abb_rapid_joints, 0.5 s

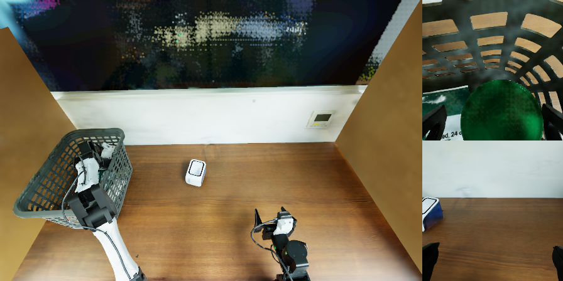R joints 4 1 1 -6 -2 3, 243 -224 179, 99 12 -10, 11 -99 -6, 100. L joints 31 141 129 -49 22 33, 535 510 108, 58 -8 -81, -12 -99 1, 90. Camera -48 -7 894, 69 1 -73, 0 -100 -2
T_ROB_R: MoveAbsJ [3.7,1.1,0.9,-5.8,-1.7,3.3], vmax, fine, tool0;
T_ROB_R: g_MoveTo 99.8;
T_ROB_L: MoveAbsJ [31.1,140.9,129.4,-48.9,21.8,33.1], vmax, fine, tool0;
T_ROB_L: g_MoveTo 90.3;

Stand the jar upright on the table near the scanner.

T_ROB_R: g_MoveTo 100.5;
T_ROB_L: MoveAbsJ [30.8,140.7,129.2,-49.2,21.6,33.0], vmax, fine, tool0;
